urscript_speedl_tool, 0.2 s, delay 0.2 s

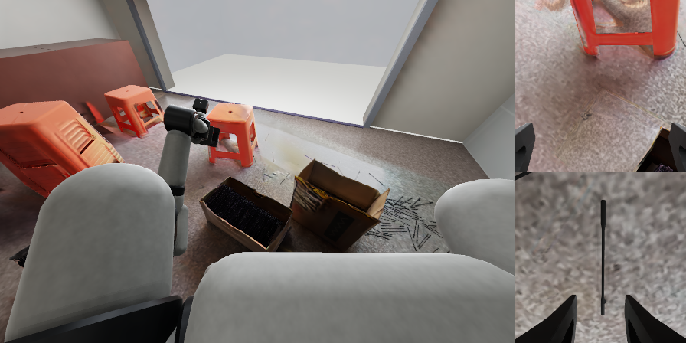R 493 712 123, 0 100 -1, -60 0 80, 31. L -210 345 534, -11 66 74, 98 21 -4, 89. Base. Camera 774, 0 71 71, 100 0 0

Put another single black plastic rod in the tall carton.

speedl(in_tool([-0.022, 0.002, 0.103, 0.00, -0.04, -0.02]), a=5) # right
rq_move(181) # right
speedl(in_tool([0.000, 0.000, 0.000, 0.00, 0.00, 0.00]), a=5) # left
rq_move(3) # left
set_base([0.000, 0.000, 0.00])
